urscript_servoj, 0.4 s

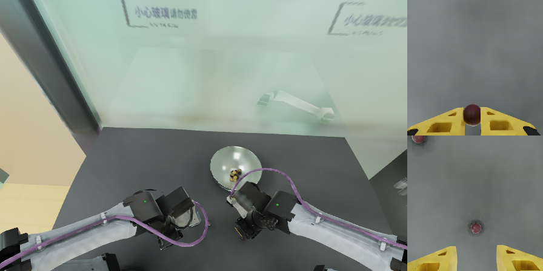R joints 52 78 52 -50 1 9, 170 -101 99, 17 17 -97, 67 -74 -2, 23. L joints -54 69 49 -59 0 9, 130 131 112, 11 -16 -98, -89 -46 -2, 7. Camera -74 36 826, 65 2 -76, 5 -100 2
servoj([0.9033, 1.3645, 0.9105, -0.8717, 0.0199, 0.1647]) # right
rq_move(191) # right
servoj([-0.9414, 1.2046, 0.8633, -1.0356, 0.0045, 0.1489]) # left
rq_move(236) # left

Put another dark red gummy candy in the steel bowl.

servoj([0.9339, 1.3945, 0.7544, -0.7383, 0.0306, 0.1933]) # right
rq_move(188) # right
servoj([-0.9357, 1.1943, 0.8797, -1.0585, 0.0285, 0.1552]) # left
rq_move(249) # left
